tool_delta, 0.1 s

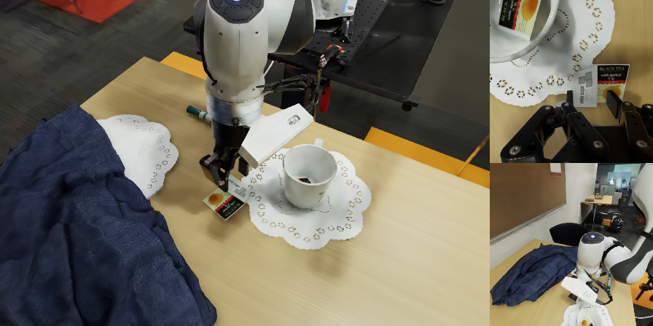R -22 584 463, -3 100 -3, -68 -4 -73, 51. Camera 619, 0 76 65, 100 0 0

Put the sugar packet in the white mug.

R505500512500500501501
